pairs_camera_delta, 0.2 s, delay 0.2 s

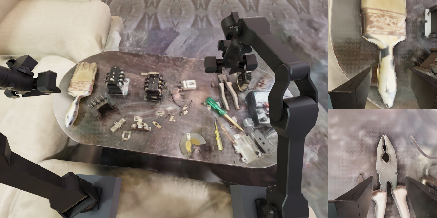R 259 -153 677, 11 30 95, 99 -3 -10, 40. L -392 -61 563, 31 18 93, 95 -10 -30, 45. Camera 590, 0 -44 -90

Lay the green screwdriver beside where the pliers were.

R: position x=-15 y=+26 z=-52 rotation rx=-0.4 ry=-6.0 rz=-13.6 grip=-3 | L: position x=+0 y=+0 z=+0 rotation rx=-0.1 ry=+0.0 rz=+0.0 grip=-1
